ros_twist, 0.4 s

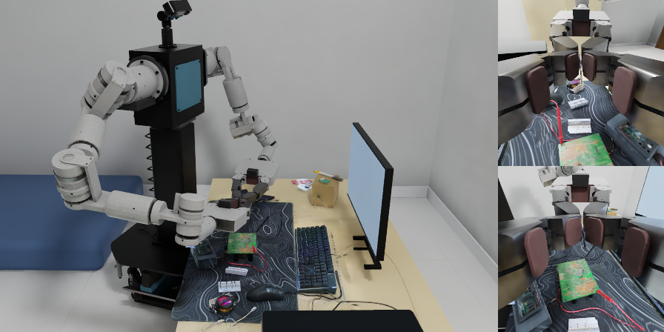R 384 -230 256, -3 98 -19, 100 3 -3, 13. L 379 -213 255, 6 -99 -16, -100 -6 -2, 19. Camera 940 -1678 962, -32 88 -34, 94 34 0

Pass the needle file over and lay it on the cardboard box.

right_twist: {linear: {x: 0.001, y: 0.002, z: 0.001}, angular: {x: 0.00, y: 0.00, z: 0.00}}
right_gripper: {position: 0.013}
left_twist: {linear: {x: 0.002, y: -0.001, z: -0.002}, angular: {x: 0.01, y: 0.00, z: 0.00}}
left_gripper: {position: 0.012}
